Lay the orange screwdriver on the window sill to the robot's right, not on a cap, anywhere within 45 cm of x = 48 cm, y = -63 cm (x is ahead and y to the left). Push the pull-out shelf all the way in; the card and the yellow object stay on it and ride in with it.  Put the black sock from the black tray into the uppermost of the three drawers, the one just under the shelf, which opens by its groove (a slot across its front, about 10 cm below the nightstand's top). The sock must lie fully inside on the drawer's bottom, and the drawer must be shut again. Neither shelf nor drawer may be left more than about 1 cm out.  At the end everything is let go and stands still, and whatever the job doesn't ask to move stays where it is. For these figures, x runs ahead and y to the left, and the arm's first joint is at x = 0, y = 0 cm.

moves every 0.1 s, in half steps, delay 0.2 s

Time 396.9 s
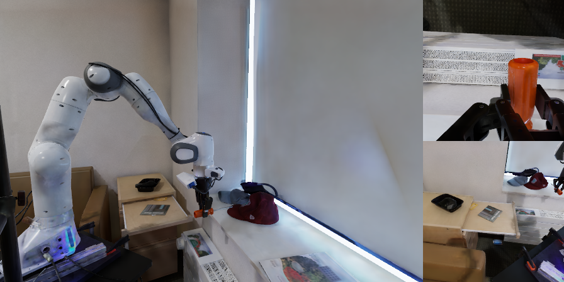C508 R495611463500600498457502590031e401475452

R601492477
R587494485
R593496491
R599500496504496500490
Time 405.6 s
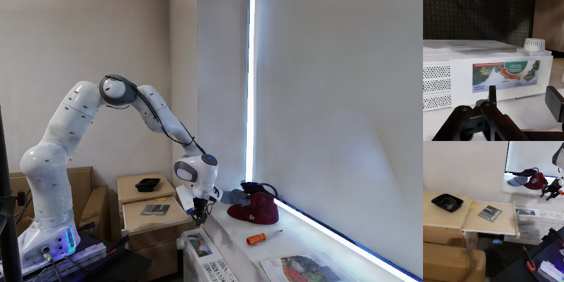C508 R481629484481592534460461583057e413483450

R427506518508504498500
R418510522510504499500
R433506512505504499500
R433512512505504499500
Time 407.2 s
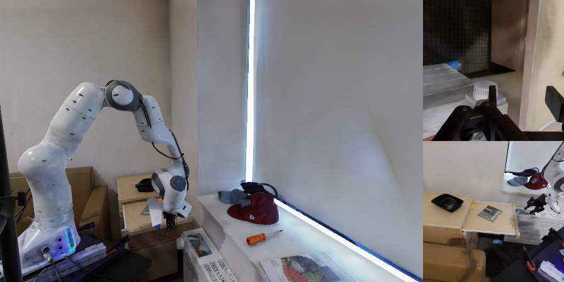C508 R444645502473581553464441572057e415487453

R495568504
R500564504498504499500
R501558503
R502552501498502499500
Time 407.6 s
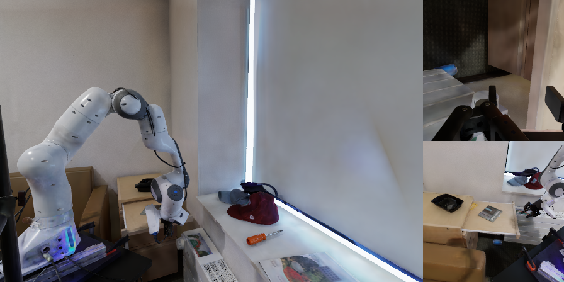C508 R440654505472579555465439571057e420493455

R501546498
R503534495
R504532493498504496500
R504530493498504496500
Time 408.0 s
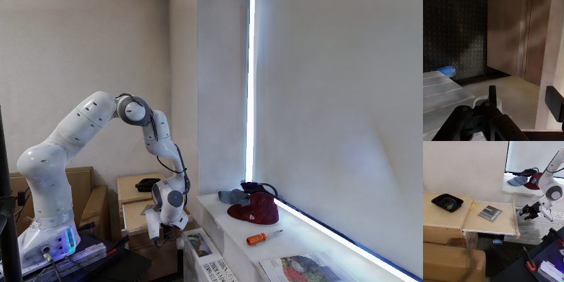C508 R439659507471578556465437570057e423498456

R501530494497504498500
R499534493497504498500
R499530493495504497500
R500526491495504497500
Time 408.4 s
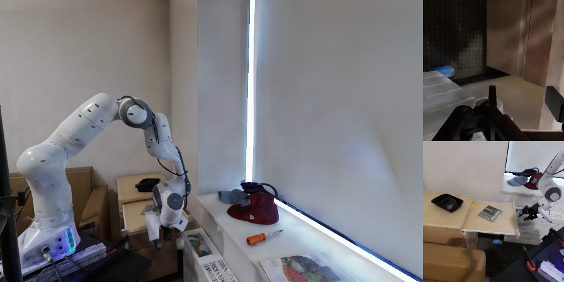C508 R439661508472577557465437569057e424501456

R504520489495504497500
R505516487495502497500
R505516487494502499500
R503514486494502499500
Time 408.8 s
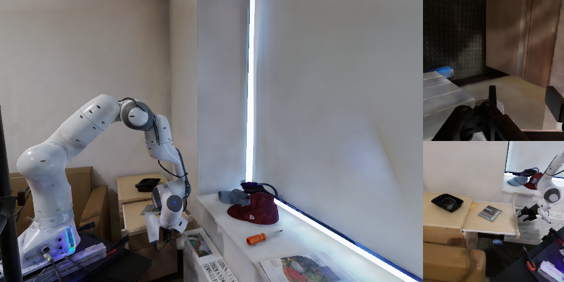C508 R438663508472577557466436569057e425502457

R501514489494502499500
R499510493
R499506497
hold
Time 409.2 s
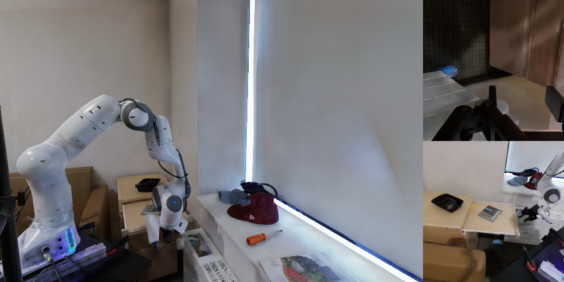C508 R439664507473578556465438570057e426503457

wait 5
R494498510
R488498521502500501500
R483498530
R481500533
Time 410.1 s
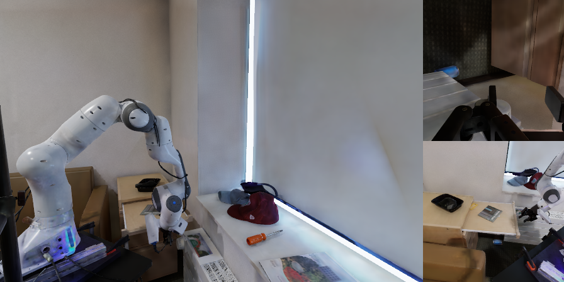C508 R439665507473579555466438571057e426503457

R477502540502500501500
R472506546503500502500
R461506561505498503500
R451508578508496502500
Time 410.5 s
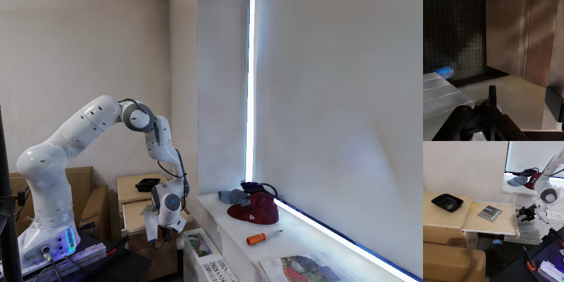C508 R436664512473578557467437571057e426503458

R454506568506496501500
R447506576508494502500
R446506579508494502500
R447506576508494502500
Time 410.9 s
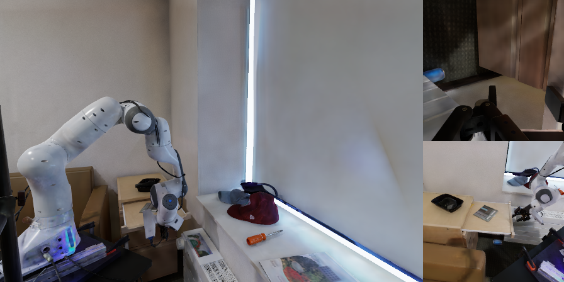C508 R432664520473576559469435569057e425505460

R444508583510496503500
R440508585510496503500
R443508580508496502500
R441508584508494502500
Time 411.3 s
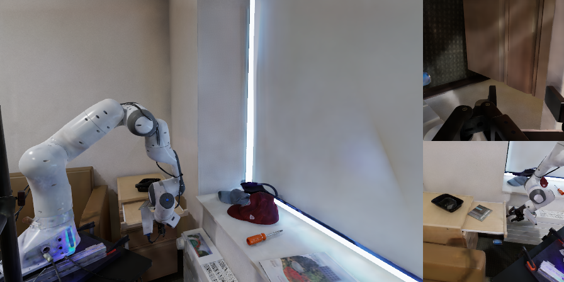C508 R425664531471573562470432567057e425508464

R442508586510494503500
R445508581508494502500
R443508585510496503500
R442510586511496501500
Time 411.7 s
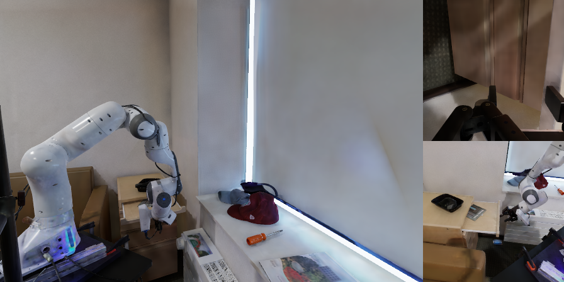C508 R418665542470570565472429564057e424511468

R445510581509496500500
R443510585509494500500
R442510586511494501500
R445510581508496502500
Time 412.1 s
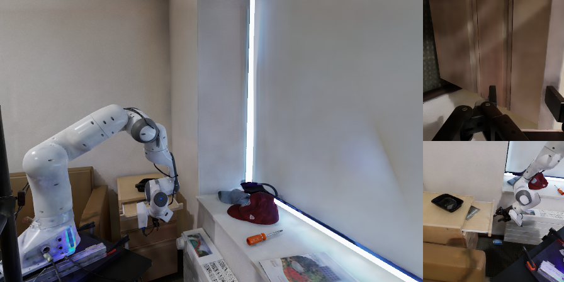C508 R412665553469567568473425561057e422514473

R443510585510496503500
R441510588511496501500
R445510581509496500500
R442510586511496501500
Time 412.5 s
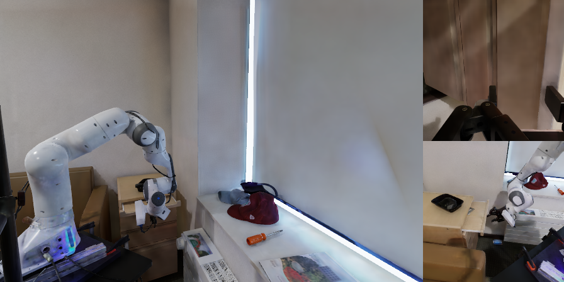C508 R405665564467563570475423558057e420518478

R442510586511496501500
R450510571509496500500
R455508567507496499500
R461508561505496499500
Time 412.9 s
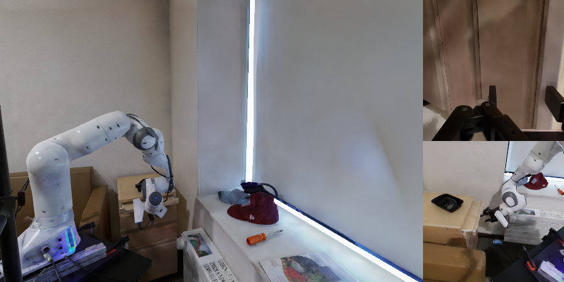C508 R398665575466560573476420555057e417523482

R470508549505496499500
R473508544
R474506541
R476506537
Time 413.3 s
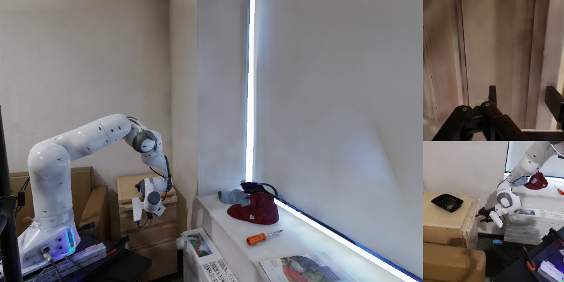C508 R394666582465558574476418553057e415526486

R476506535
R479506529
R480506528
R480506528
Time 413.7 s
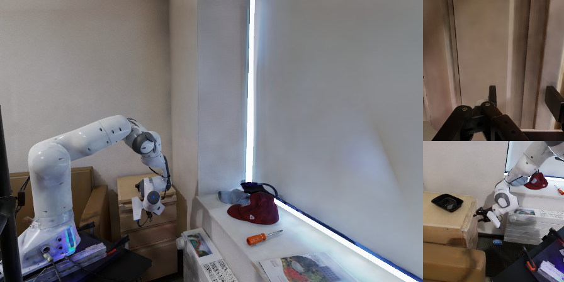C508 R392666586465557574476418552057e414528487

R480506528
R481506526
R483506522
R484506516
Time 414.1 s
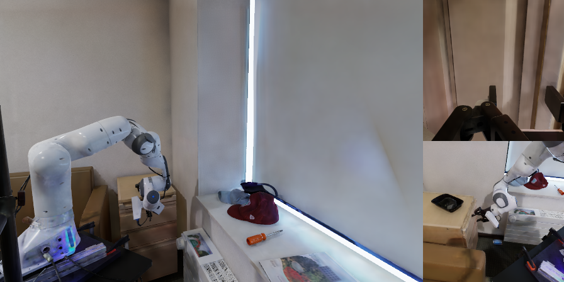C508 R391666589465557574475418551057e412529488

R486506513
R488506509
R488504509
R488504509
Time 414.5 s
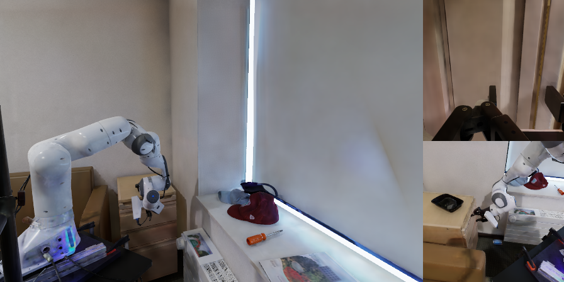C508 R390666590465557575475418551057e412529489

R489504507
R489504507
R491502508
R490502510
R490500510
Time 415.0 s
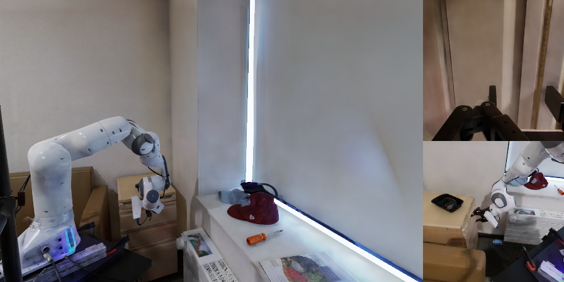C508 R390666590465558574475418552057e411529490

R490498510
R491496511
R491496511
R491496511
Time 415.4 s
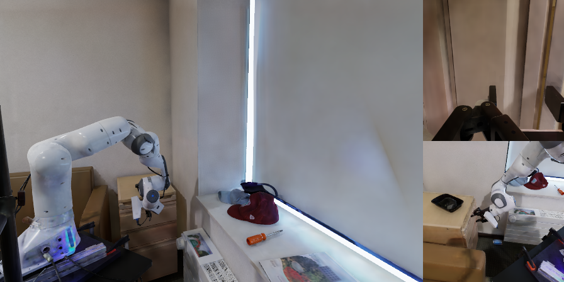C508 R390667590465559573475419553057e411530490

R498504496
R504514484
R509532473
R516546463
R521556468
R523560476
R519546490
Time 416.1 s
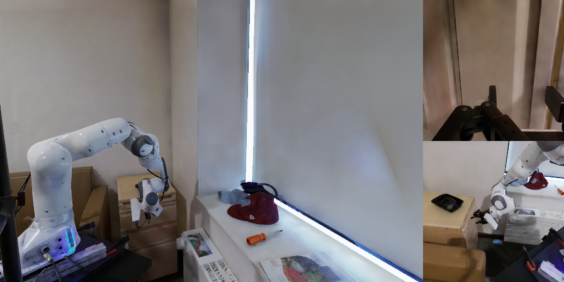C508 R388671588465558573476419553057e410532491

R513532501
R510516510505496496500
R509506512505496496500
R511502509
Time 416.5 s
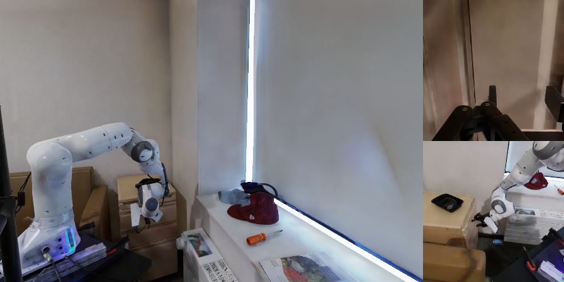C508 R388678589465558573477419553057e410539492

R514502503
R515500502
R517498503
R515500502
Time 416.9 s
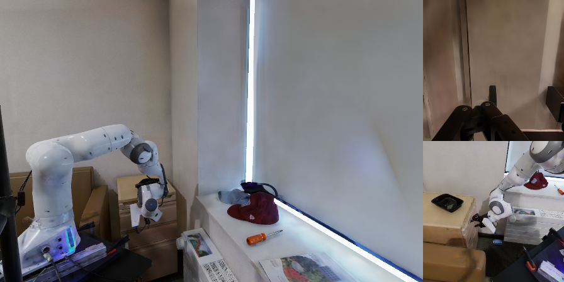C508 R386680591465558573475418552057e408541494

R514502503
R514504503
R514506503
R512508502
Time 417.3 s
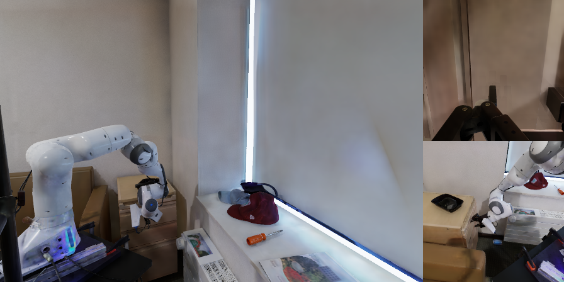C508 R387681592465558573475419552057e407542494

R511508501
R513514498
R514520496
R517530491
R520538486
R528540467
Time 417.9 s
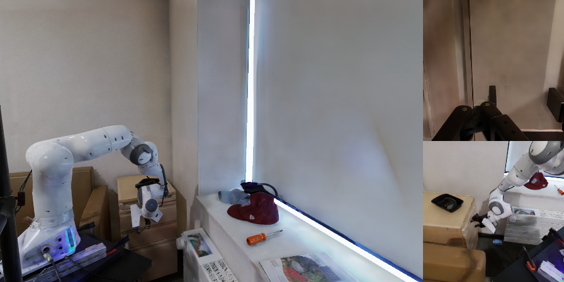C508 R387681592465558573475419552057e407542494

R536544449
R549544422
R562544395
R565544385495502497500
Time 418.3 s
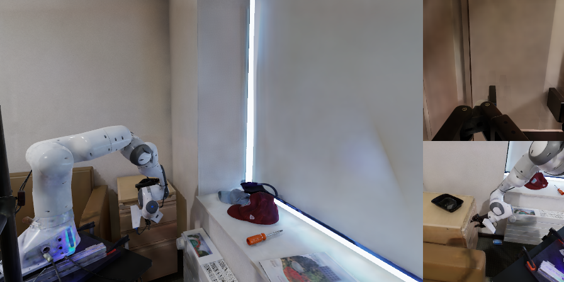C508 R387681592464556575475417550057e408543493

R577544362491502495500
R572544373490502494500
R578542358488500493500
R570544377488500493500
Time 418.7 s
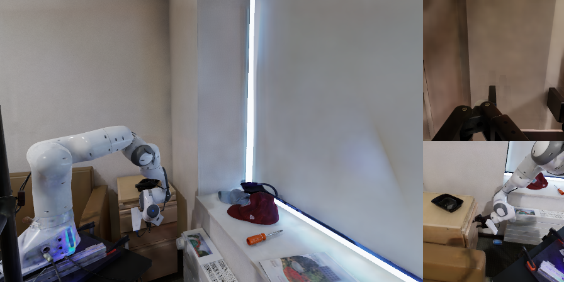C508 R389681587463552577477415547057e411543491

R571544375486502492500
R577544364486502492500
R571544375487502490500
R579544361487502490500
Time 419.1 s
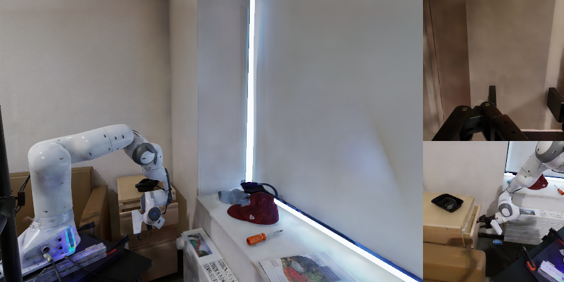C508 R392681580462552576478415547057e415540488

R571544375489502491500
R571544375488502493500
R578544363486502492500
R571544375486504492500
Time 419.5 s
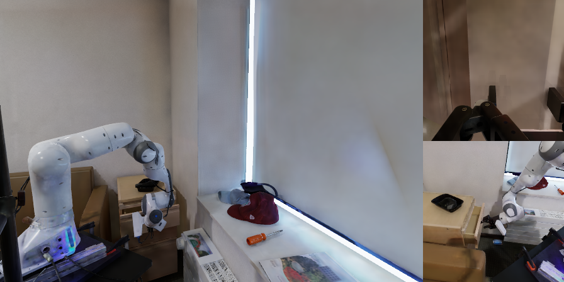C508 R396681573462552576477415547057e418538485

R578544363487504490500
R570544377487504490500
R571544375487504490500
R577544364486504492500
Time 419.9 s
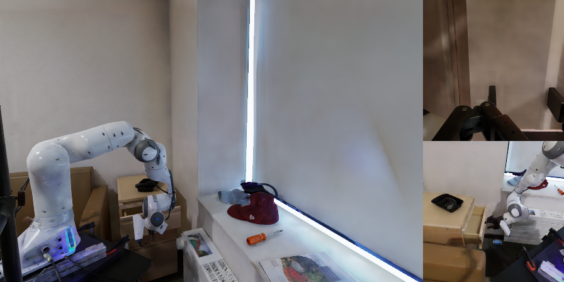C508 R399681566461552576477414547057e420537482

R570544377486504492500
R578544363486504492500
R569544378486506492500
R570544377486506492500
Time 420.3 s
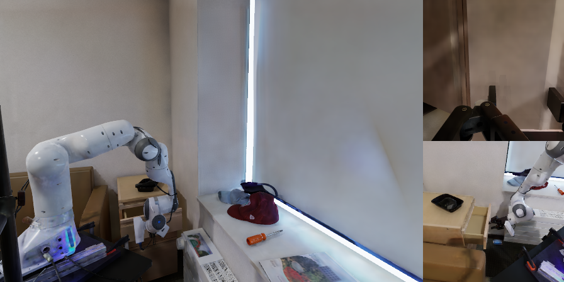C508 R403681559461552576477414546057e423535479

R571544375487506490500
R572544373487506490500
R572544373487506490500
R569544378486506492500
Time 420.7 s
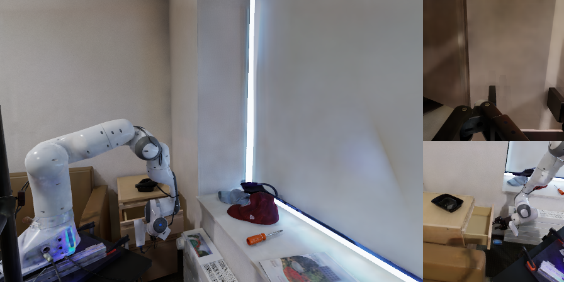C508 R406681553461552576477414546057e425534476

R567544386486506492500
R562544395486506492500
R558544402486506492500
R556544405487506490500
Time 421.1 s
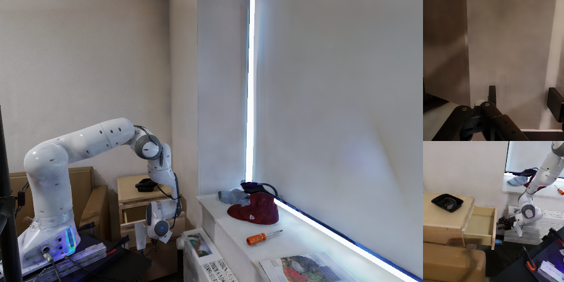C508 R409681546461551576477414546057e427533474

R557544408487506490500
R556544405487506490500
R555544407486506492500
R555544412486506492500
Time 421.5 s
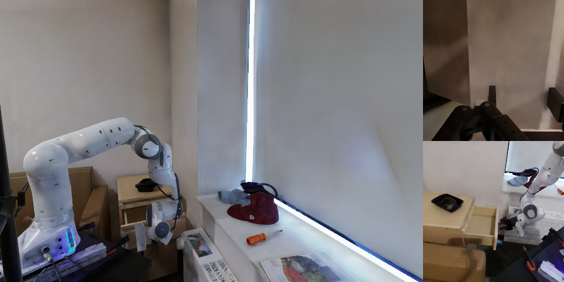C508 R410681543460551576477414546057e427532472

R552544417486506492500
R549544422486506492500
R548544424486508492500
R548544424486508492500
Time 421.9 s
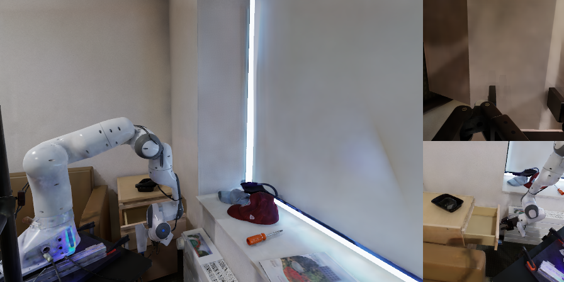C508 R411681541460551576477414546057e428532472

R548544424486508492500
R548544424486508492500
R548544424486508492500
R546528427486508492500
R545512429486508492500
R543492432486508492500
R542474439486508492500
R541444436488508493500
R538414434491506495500
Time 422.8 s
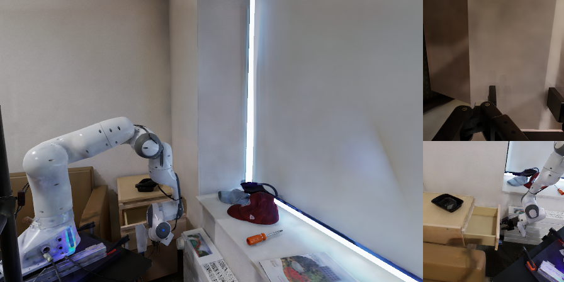C508 R412681540461553575476415547057e428530471

R526378434489500487529
R518352432482492478529
R505374438483492481527
R495368444480486475518
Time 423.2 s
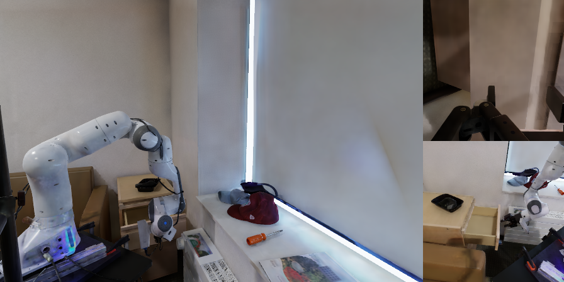C508 R418674537464558573472419551064e426521470

R488368445476482470509
R477366464471478465500
R470362480471478463500
R460380502473480466500
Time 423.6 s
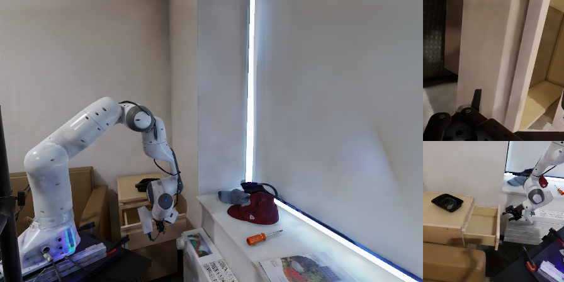C508 R420658536468569565457428554086e417503470

R456404512477482471500
R459428516479486476500
R475456495484490484500
R483470497486492488500
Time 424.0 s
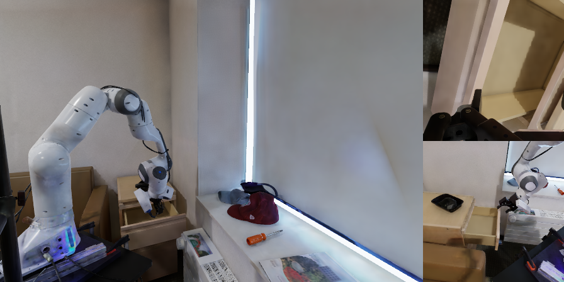C508 R414642546475580554440443556086e402488473

R490476506487494486500
R492476523487494486500
R496478516489494487500
R492476523487494486500
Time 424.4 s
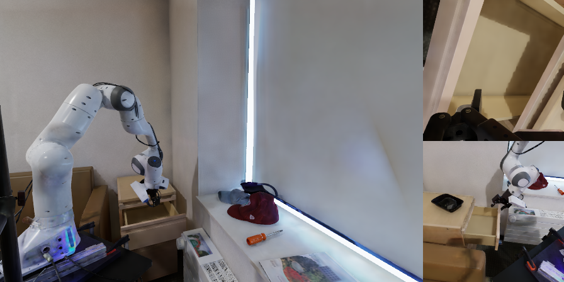C508 R408637553477584549433450556086e394485476

R494476527488494484500
R492474534487494483500
R500480521490496485500
R502482522490496485500
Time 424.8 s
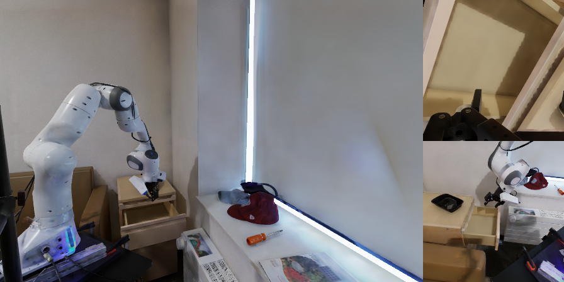C508 R403633564481588544428457554086e388485479

R505482524488494484500
R506482533487494483500
R511486520487496486500
R505486524487496486500
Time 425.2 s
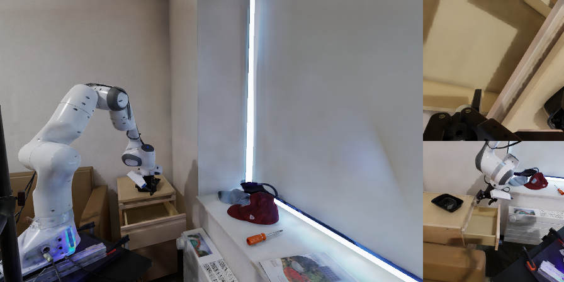C508 R397629574485590540423464553086e381485483

R506488526487496486500
R505486535485494487500
R511496520487496490500
R514498524485496489500
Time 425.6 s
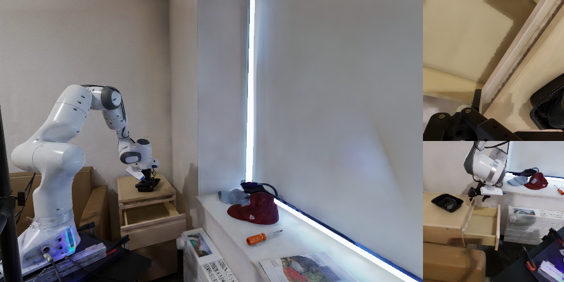C508 R392624584491592537419472551086e371485486

R516500528484494488500
R516498537482494487500
R521502524483496490500
R522504526483496490500
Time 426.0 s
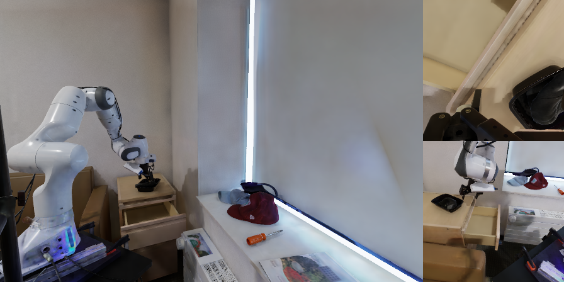C508 R387620594496594534415479548086e362487489

R526504531482496487500
R527500541480496486500
R533504528482498487500
R532512532482498487500
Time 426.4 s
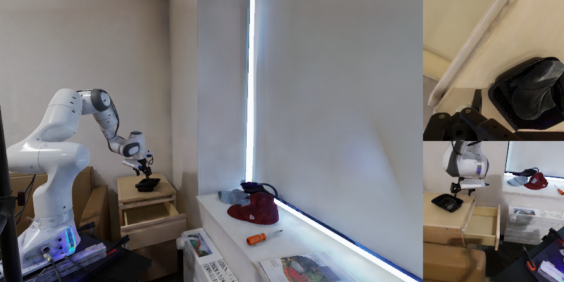C508 R381617604500595531412485545086e355491492

R534520538482498487500
R532522548483498486500
R542524535484500488500
R547534531485502489500
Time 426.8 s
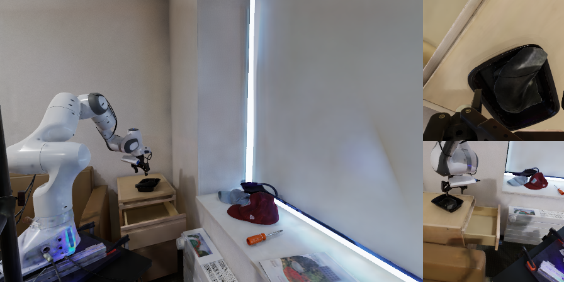C508 R375614614503596528410491542086e351497495

R552540525484502491500
R555542520486504492500
R557540517486504492500
R561538510488504493500
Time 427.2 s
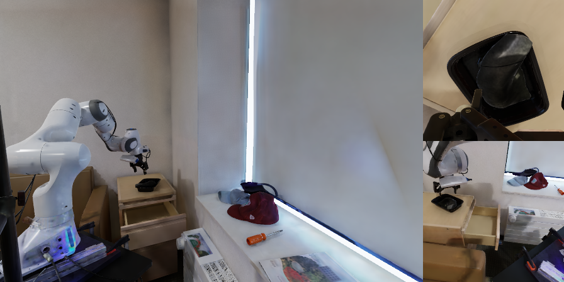C508 R370616623506596526409495540086e348505500

R565532503488504493500
R571530497487506495500
R574528491487506495500
R575528490489506496500
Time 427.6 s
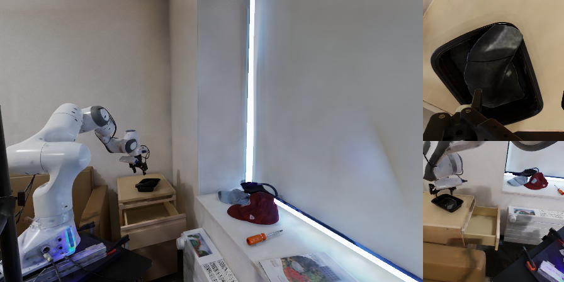C508 R367619629507596526408496539086e348512503

R576528488489506496500
R575530485489506496500
R577526482489506496500
R579524478489506496500
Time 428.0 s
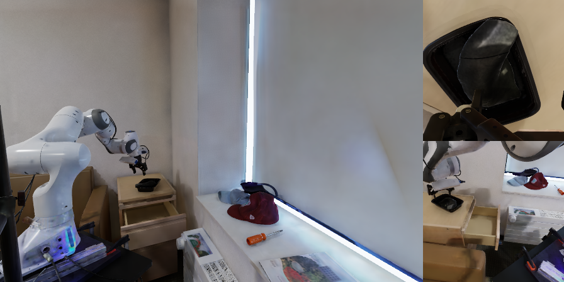C508 R366620632507596525408497539086e348516504

R581520475488506498500
R582518473488508498500
R583516471488508498500
R581516470488506498500
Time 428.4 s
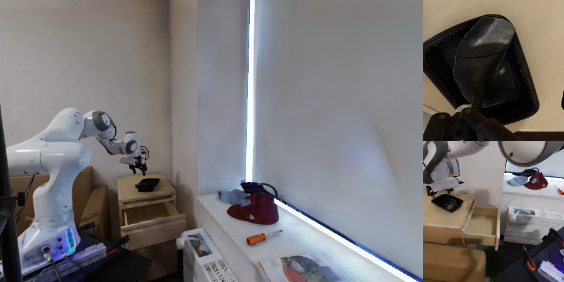C508 R365622633507596526408497539086e348518505

R572512474490506497500
R547508483494504499500
R517504491
R493502496
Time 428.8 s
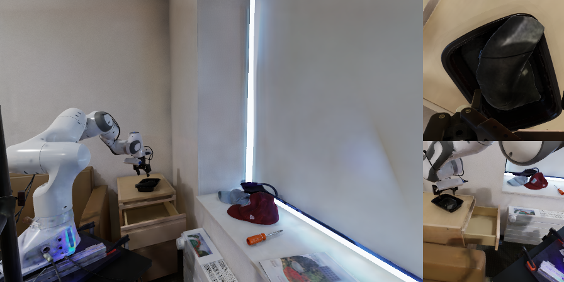C508 R375623630509597521409500542086e351518505

R484500500
R487500499
R494500499
hold
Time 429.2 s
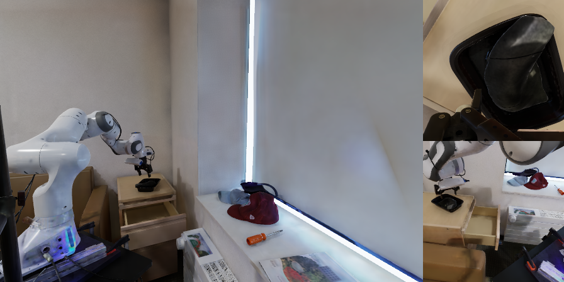C508 R376624629509598520409500542086e352518506

R505500499
R505500499
R505500499
R505500499
R503500499
hold
